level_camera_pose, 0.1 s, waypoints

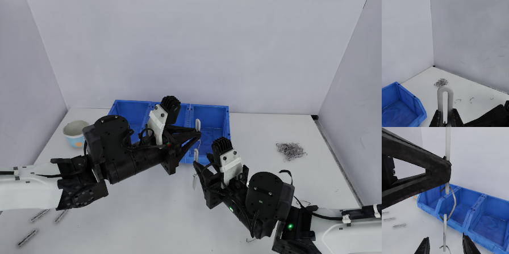R 38 442 392, -56 4 83, 83 -2 56, 36. L 11 372 412, 83 3 56, 56 0 -83, 12. Camera 706, 1 65 76, 100 -2 0
R509610348444504583583498556036 L503593353583503556556500417012

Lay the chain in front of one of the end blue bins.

R510618348446502584584498554036 L503592353583502555555500417009
